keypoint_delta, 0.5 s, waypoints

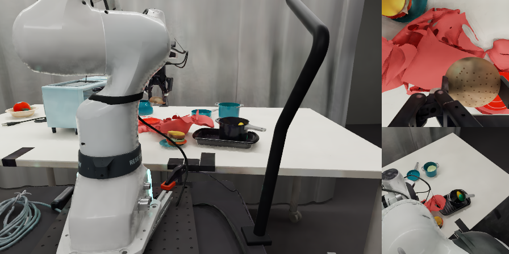R -142 189 1068, 0 100 2, -95 -1 33, 62. Camera 338, 0 28 96, 100 0 0

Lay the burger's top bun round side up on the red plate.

R455509593464500506539501482
